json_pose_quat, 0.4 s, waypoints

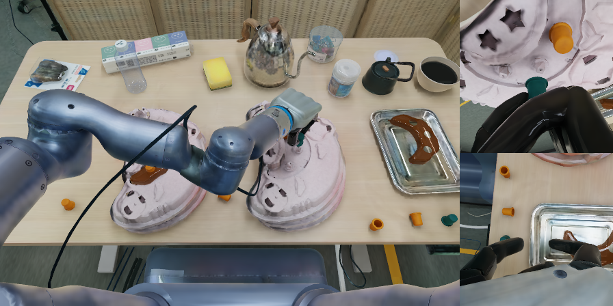R 330 -481 190, -7 43 -90, 99 10 -3, 30, tips 2 98 114, -10 122 141, -19 80 94, -33 81 77, -49 81 65. L 382 -139 140, -22 -33 -92, 79 -61 4, 18, tips 12 97 108, 35 114 136, 34 77 90, 45 78 69, 61 79 61. Camera 4 4 700, 52 1 -86, 1 -100 -1
{"right": {"position": [0.330, -0.481, 0.190], "rotation": [0.178, -0.656, -0.720, -0.138], "gripper": 0.030, "thumb": [0.002, 0.098, 0.114], "index": [-0.010, 0.122, 0.141], "middle": [-0.019, 0.080, 0.094], "ring": [-0.033, 0.081, 0.077], "little": [-0.049, 0.081, 0.065]}, "left": {"position": [0.382, -0.139, 0.140], "rotation": [0.105, 0.881, 0.427, -0.173], "gripper": 0.018, "thumb": [0.012, 0.097, 0.108], "index": [0.035, 0.114, 0.136], "middle": [0.034, 0.077, 0.090], "ring": [0.045, 0.078, 0.069], "little": [0.061, 0.079, 0.061]}}

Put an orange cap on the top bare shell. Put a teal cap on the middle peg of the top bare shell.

{"right": {"position": [0.329, -0.479, 0.189], "rotation": [0.179, -0.655, -0.721, -0.138], "gripper": 0.036, "thumb": [0.002, 0.098, 0.113], "index": [-0.010, 0.121, 0.141]}, "left": {"position": [0.379, -0.148, 0.124], "rotation": [0.103, 0.885, 0.421, -0.171], "gripper": 0.000}}
